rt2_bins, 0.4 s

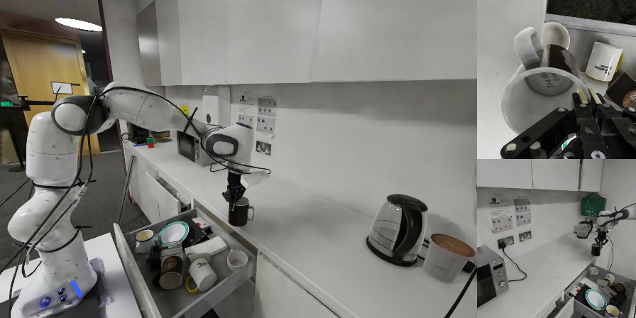R 536 -265 134, -7 6 -100, -99 -13 6, 7. Camera 74 -788 571, 64 70 -31, 74 -67 4

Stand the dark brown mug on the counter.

0 164 124 123 127 126 130 255
